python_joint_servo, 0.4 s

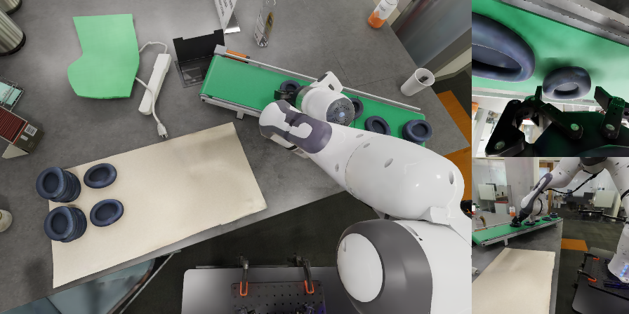R joints -17 38 16 -110 19 188 -31, 771 -67 105, 65 3 -76, -4 100 0, 88. Camera 291 202 818, 32 -9 -94, -1 -100 9
arm.servo_j([-0.301, 0.656, 0.275, -1.914, 0.330, 3.275, -0.539])
arm.gripper.move(0.088)

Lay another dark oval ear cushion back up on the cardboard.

arm.servo_j([-0.281, 0.708, 0.257, -1.854, 0.329, 3.293, -0.537])
